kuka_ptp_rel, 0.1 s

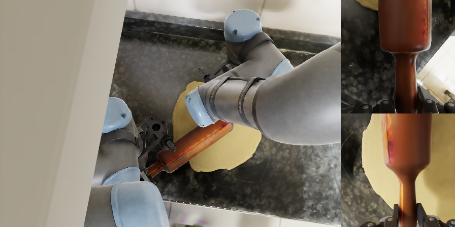R joints -83 -125 -121 -40 89 -96, 446 -334 70, -26 -5 -96, 94 21 -26, 28. L joints -105 -125 -122 -37 83 63, 372 -21 67, -26 -5 -96, -94 -21 27, 30. Camera 118 12 1336, 29 -12 -95, -39 -92 0

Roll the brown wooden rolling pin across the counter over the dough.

R: PTP_REL {A1 0.15, A2 -0.26, A3 0.60, A4 -0.07, A5 -0.16, A6 -0.98}
R: GRIP(0.1)
L: PTP_REL {A1 0.02, A2 0.04, A3 -0.36, A4 0.63, A5 -0.19, A6 -1.31}
L: GRIP(0.5)
